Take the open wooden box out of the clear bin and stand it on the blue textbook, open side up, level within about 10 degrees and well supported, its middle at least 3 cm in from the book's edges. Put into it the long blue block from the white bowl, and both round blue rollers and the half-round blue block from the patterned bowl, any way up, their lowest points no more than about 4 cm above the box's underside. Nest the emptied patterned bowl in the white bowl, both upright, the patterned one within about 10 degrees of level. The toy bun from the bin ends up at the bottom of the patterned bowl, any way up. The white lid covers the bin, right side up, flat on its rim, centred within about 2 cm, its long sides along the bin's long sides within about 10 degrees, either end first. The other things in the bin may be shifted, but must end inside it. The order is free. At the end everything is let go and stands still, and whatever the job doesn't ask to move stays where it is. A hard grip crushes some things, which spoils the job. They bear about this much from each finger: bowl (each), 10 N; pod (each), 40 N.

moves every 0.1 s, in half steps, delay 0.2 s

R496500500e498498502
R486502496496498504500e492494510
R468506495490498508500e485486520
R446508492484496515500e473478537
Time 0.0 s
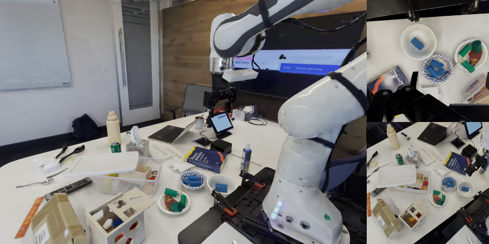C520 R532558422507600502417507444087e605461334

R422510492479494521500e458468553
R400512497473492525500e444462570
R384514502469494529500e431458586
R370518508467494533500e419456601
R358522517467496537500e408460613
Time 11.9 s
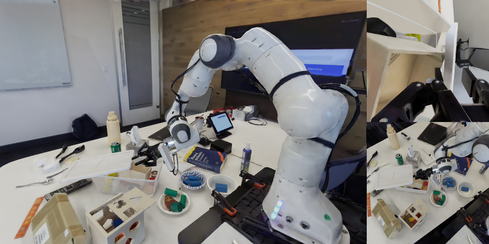C520 R435629449410540483460408499040e531499419

R468506497502500506500
R468502495502500506500
R476500497
R478500499
R480500501
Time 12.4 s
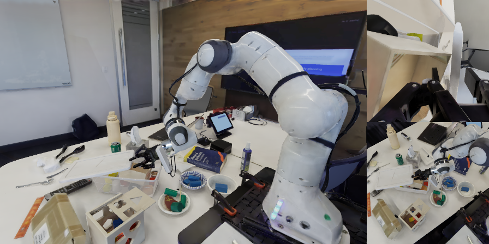C520 R431631449410539482461408498040e529502419

R478500501
R476500501
R480500501
R486500502
R490498504
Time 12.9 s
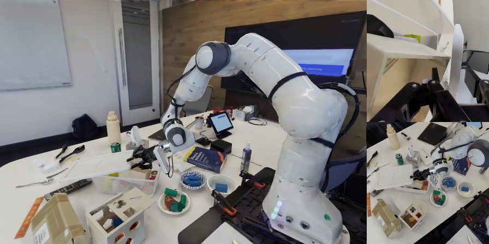C520 R429632448410538481462408497040e528504419

R492498504
R494498504
R498498502
hold
hold
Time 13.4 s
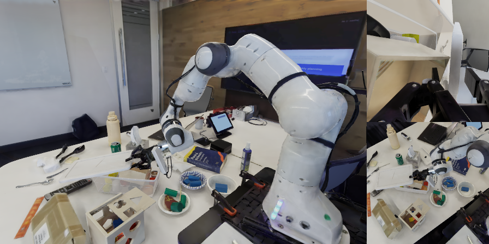C520 R427632448409538483462408498040e528504419

hold
hold
R500488500500500504484
R498478500498500508484
R496468500496500512487
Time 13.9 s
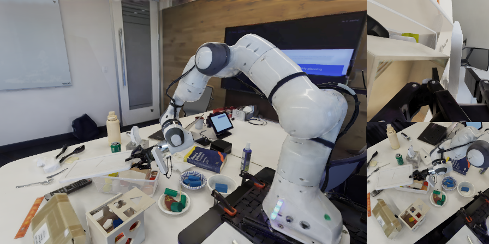C520 R427632448409538483462407498038e528504419

R496460502495500516500
R498464502494500514500
R502472500496500510500
R504478498498500506500
R504482494498498506500
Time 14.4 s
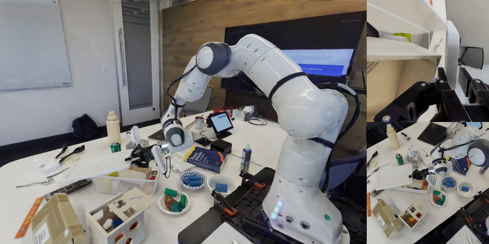C520 R426629449407533483466406500023e529504420

R504482494498498506500
R504482494
R506486496
R508490496
R508492494
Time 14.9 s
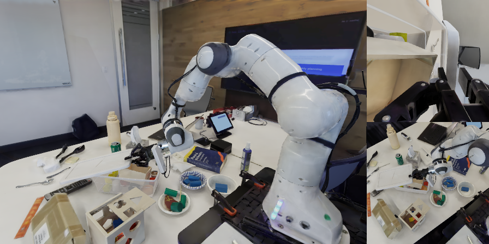C520 R425628449407531483468405501023e529504420

R506494494
R504494496
R502496498
hold
hold
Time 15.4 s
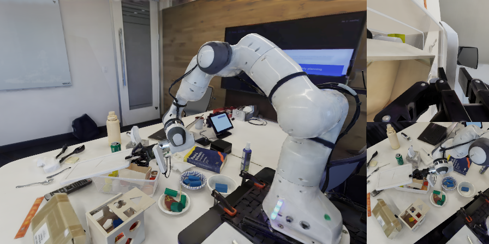C520 R426627449406530483469405501023e530504421

hold
hold
hold
R500502500500500498476
R500502500500500498476
R500502500500500498480
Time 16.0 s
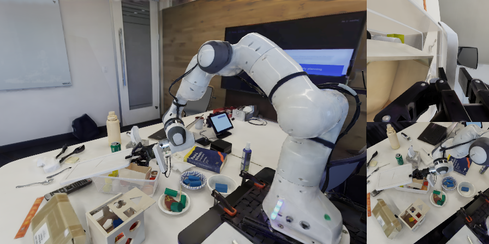C520 R426626449406530483469405501022e530503420

R500502500500500498488
R500502500500500498489
R498502500500500498490
R498502500500500498490
hold
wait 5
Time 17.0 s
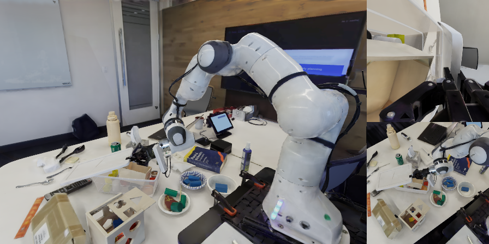C520 R426626448406530482469405501009e530503420

hold
hold
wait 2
R492470498506500496490
R486438496512502492490
R461444483512512490490
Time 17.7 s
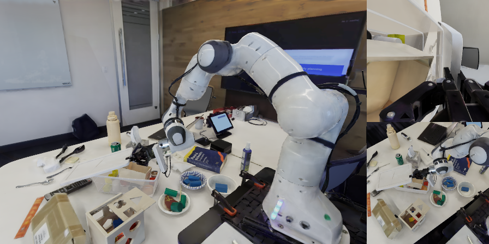C520 R426626448407531482468405501009e530502419

R439458466510524492490
R433480454506530494490
R434508448506532496490
R443524456504530498490
R449528474506528500490
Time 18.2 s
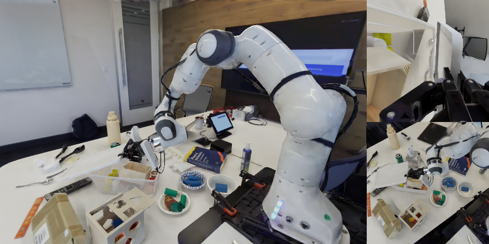C520 R417620445408539494461408500009e526497413

R462526493506522502490
R462528509506516502490
R465528517506514502490
R463528521506512502490
R469524519506510502490
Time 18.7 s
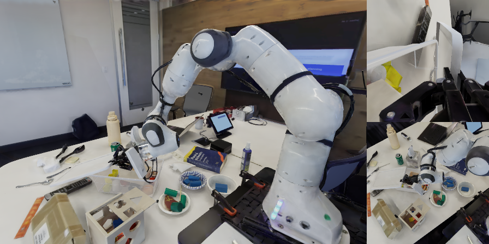C520 R410624437409541505459409506009e521498407

R471524517506506502490
R475526517504506502490
R477526517504506502490
R477528517504506500490
R477530517504504500490e493542516
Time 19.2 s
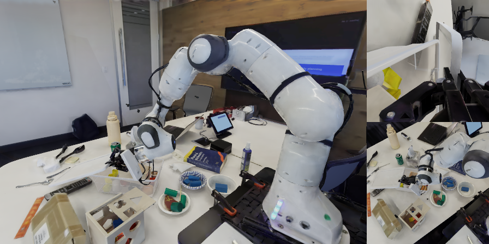C520 R406626437409541508459409506009e518502407

R481526517e497538518
R484524515
R491520516504504502490
R495516516504504502490
R497514518502504502490
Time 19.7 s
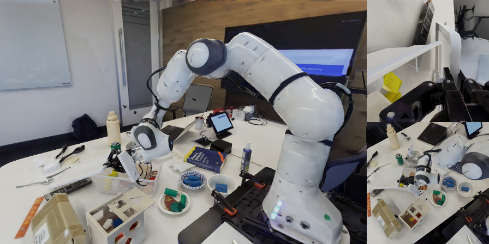C520 R403628437410542508458409506009e517504407

R497514518502506502490
R497512516502506502490
R498510514
R500506508
hold
